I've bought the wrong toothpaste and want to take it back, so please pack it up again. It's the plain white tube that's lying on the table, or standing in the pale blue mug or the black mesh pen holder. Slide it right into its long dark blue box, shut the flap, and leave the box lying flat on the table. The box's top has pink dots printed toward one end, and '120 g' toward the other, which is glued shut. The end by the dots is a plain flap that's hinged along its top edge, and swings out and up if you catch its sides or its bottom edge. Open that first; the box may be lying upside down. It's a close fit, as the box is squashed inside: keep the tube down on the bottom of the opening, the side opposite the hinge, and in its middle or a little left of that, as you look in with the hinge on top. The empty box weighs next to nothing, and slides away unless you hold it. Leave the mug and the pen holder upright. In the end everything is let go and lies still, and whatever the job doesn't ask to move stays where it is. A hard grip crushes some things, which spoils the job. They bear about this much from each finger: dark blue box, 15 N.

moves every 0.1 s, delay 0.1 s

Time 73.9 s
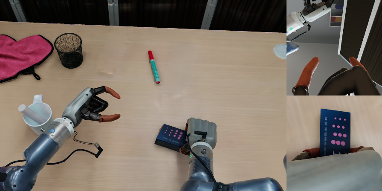C558 R536709343458590512531501595052e577628286 L487674353598483508494507600053e405616287

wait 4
R499486500500500501500
R498471501500499502500
R492469506501496509500 L500500500500500499492
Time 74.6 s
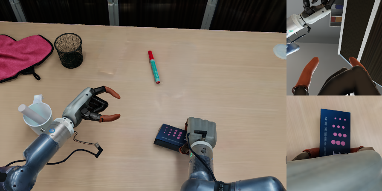C558 R536705342457589512530502595052e578626287 L487674353598483508494507600053e405616287

R487475508501494516500 L500500501500500499492
R485482508500493517500 L501500500500500500494
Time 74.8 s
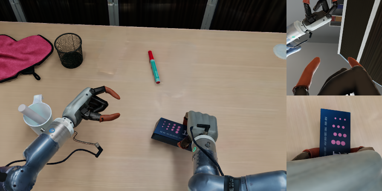C558 R532698344446583510525505597052e584622288 L487675353598482508493507600045e405616287

R485485508500493517500
R484486507501492518500 L501499500499500499494
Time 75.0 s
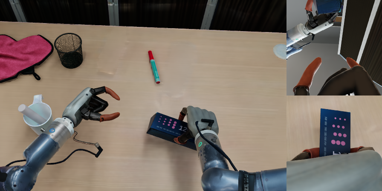C558 R529695346437578508521507597052e588619287 L487675353598483508494507600043e405616287

R484487506501492517500 L500499501499500499495
R485488506500492516500 L500499501500500499494
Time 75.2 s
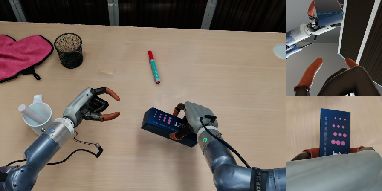C558 R525692347427568505515509598052e592616286 L487674353598482508494508599038e405616287

R484487507500492517500
R486489506501493515500 L500500500500499500495
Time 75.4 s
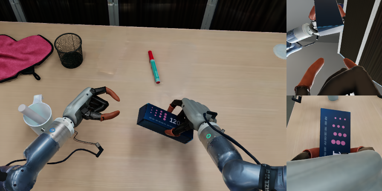C558 R522689349418557501509510599052e595615285 L487674353598482508494508600033e405616287

R488492504501494512500
R490494503501495510500
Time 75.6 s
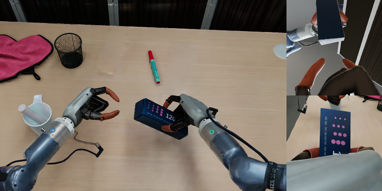C558 R519687350412548498503510599052e597615283 L487674353598482508493508599029e405616287

R494497501501496505500
R496498500500497503500e500499501 L500500500500500500495
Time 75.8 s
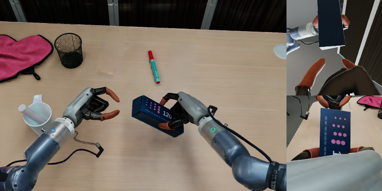C558 R517685351409542495499509600052e597616281 L487674353598482508493508599028e405616287

R495496501500497505500e500500501 L500500500500500500495
R495497501501497504500
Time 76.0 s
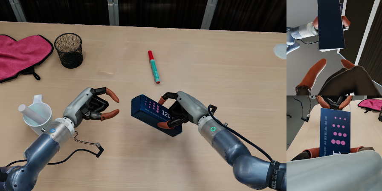C558 R516684352408538494497510599052e597617281 L487674353598482508493508599023e405616287

R495497501501497504500
R495497501500497505500
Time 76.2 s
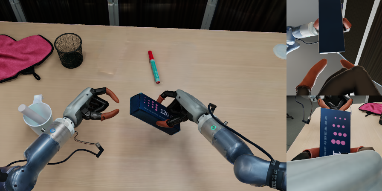C558 R514683352406534492495509599052e596617281 L487674353598482508493508599023e405616287

R496498501500497504500
R497499500500498503500
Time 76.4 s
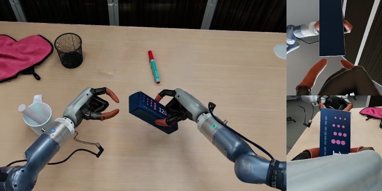C558 R514683353405531491494509599052e596617281 L487674353598482508493508599023e405616287

R498500499
hold
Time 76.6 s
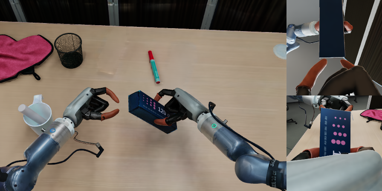C558 R513683353405529490492509599052e596618281 L487674353598482508493508599023e405616287

hold
hold
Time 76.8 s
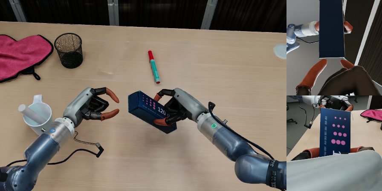C558 R513683353405529490492509599052e596618281 L487674353598482508493508599023e405617287

L507500499499499501500
L513500497498498502500
L516500497
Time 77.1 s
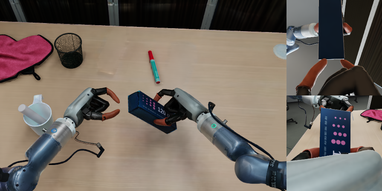C558 R513683352405530490492509599052e596618281 L488675353598484509492508599022e406617287

L514500500
L511499501
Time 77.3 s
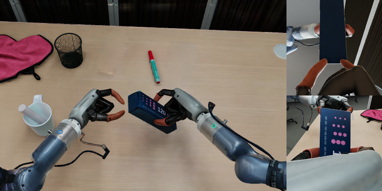C558 R513683352405530490492509599052e596618281 L491675352598484510491509599022e407618287

L508496501
L505494501
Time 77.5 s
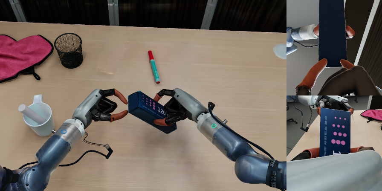C558 R513683352405530490492509599052e596618281 L493675352598484510491509599022e408619288

L504492501
L500493501
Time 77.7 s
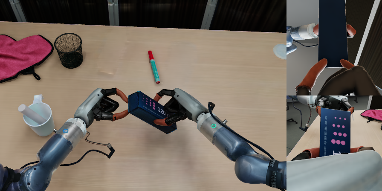C558 R513683352405530490492509599052e596618281 L494673352598484510491510599022e408618288

L498493501
L496493501
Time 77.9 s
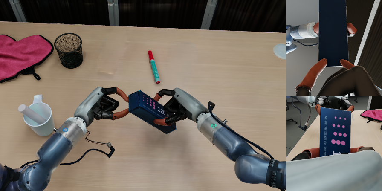C558 R513683353405529490492509599052e596618281 L494672352598484510491510599022e408618288

L496493501
L497492502
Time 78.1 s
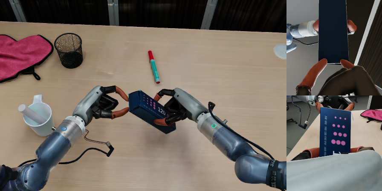C558 R513683353405529490492509599052e596618281 L494671352598483510491510599022e407617288

L497491502
L499490502
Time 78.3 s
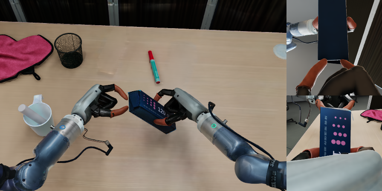C558 R513683353405529490492509599052e596618281 L493669353598483510491510599022e406616289

L502489501
L504488502
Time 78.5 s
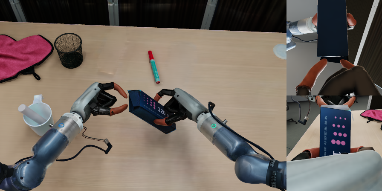C558 R513683353405529490492509599052e596618281 L493667353598484510491510599022e405614289

L506488502
L507489502
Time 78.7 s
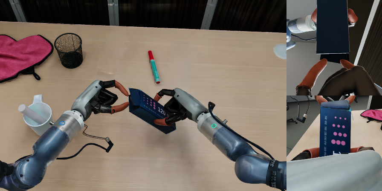C558 R513683352405530490492509599052e596618281 L494665353598484510491509599022e405613290

L508490502
L508491502
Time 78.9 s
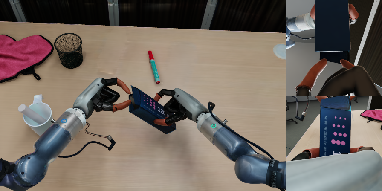C558 R513683352405530490492509599052e596618281 L495663353598484510491509599022e405613291

L508492502
L505495501
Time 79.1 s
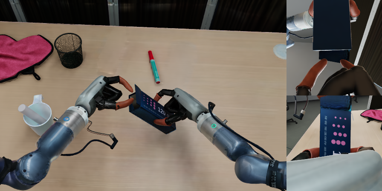C558 R513683352405530490492509599052e596618281 L497662354598484510491509599022e406612292

L502498500
hold
